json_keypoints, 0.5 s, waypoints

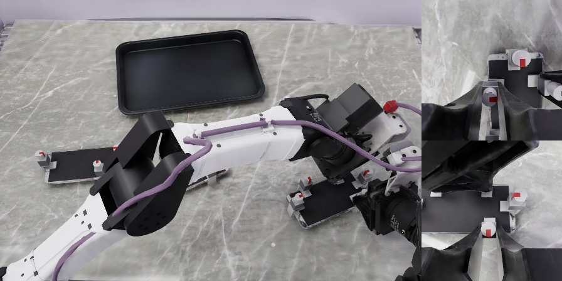R 214 -281 47, 82 34 -46, 39 -92 1, 16. L 274 -253 45, 23 -60 -77, -94 -35 -1, 18. Camera -116 2 711, 57 0 -82, 0 -100 0
{"right": {"points": [115.5, -322.2, 102.5, 206.4, -264.0, 46.9, 220.7, -297.5, 47.2]}, "left": {"points": [246.4, -180.8, 136.7, 256.6, -259.4, 44.7, 291.9, -246.3, 45.1]}}

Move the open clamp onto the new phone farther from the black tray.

{"right": {"points": [115.3, -322.2, 102.6, 202.2, -254.9, 46.6, 224.3, -306.5, 47.1]}, "left": {"points": [245.8, -181.2, 134.5, 246.9, -262.9, 42.3, 299.2, -243.6, 42.7]}}
